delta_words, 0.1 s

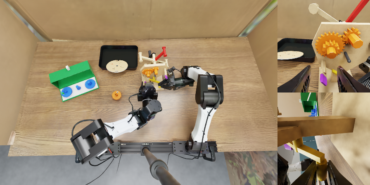R 124 830 336, -97 23 -8, 23 97 2, 15. L 33 709 296, -4 15 99, 100 -2 5, 39. Camera 893, -1 94 33, 100 1 0

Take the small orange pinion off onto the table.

R right 0 tipaway 0 close 15 L right 22 up 9 near 7 tipaway 6 ccw 4 tipright 5 open 1
